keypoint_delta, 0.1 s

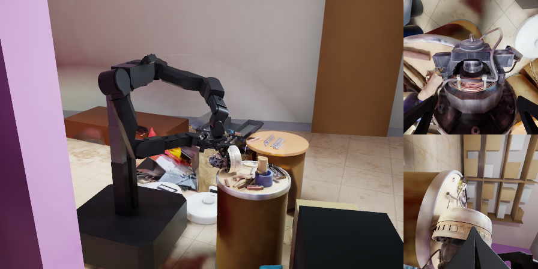R 85 758 1891, 97 17 -17, 17 -98 -2, 0. L 98 746 1771, 13 99 3, -30 2 95, 99. Camera 869, 0 34 94, 100 0 0

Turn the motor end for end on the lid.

R502503499499500500499500500 L502517503500498504501501504
